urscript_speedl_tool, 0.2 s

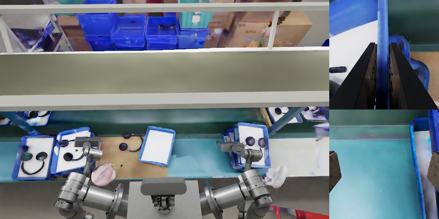R 425 1195 481, -5 83 55, 100 4 2, 78. L -553 1171 520, -35 69 63, 93 33 15, 8. Camera 1375, 0 84 54, 100 0 0

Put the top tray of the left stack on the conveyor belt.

speedl(in_tool([0.000, 0.000, 0.000, 0.00, 0.00, 0.00]), a=5) # right
rq_move(0) # right
speedl(in_tool([0.045, 0.015, -0.022, 0.22, 0.10, 0.18]), a=5) # left
rq_move(255) # left
